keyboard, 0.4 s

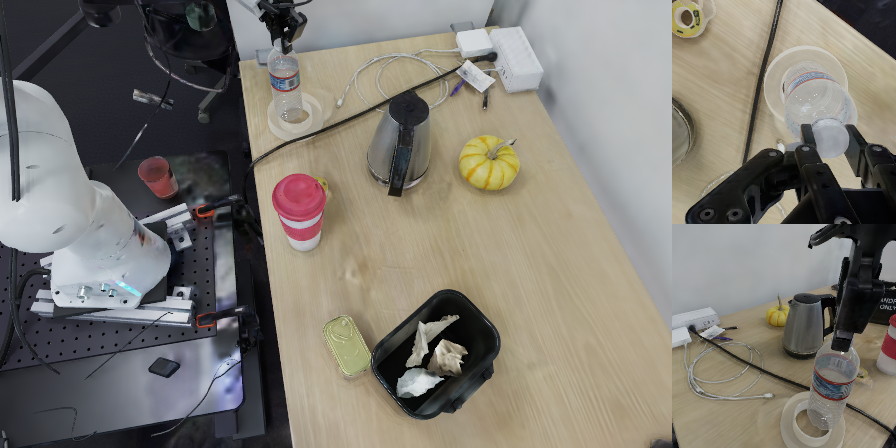R -104 587 701, -1 100 0, -70 0 71, 28. Camera 822, 0 89 46, 100 0 0

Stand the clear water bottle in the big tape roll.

> d1 w1 x28
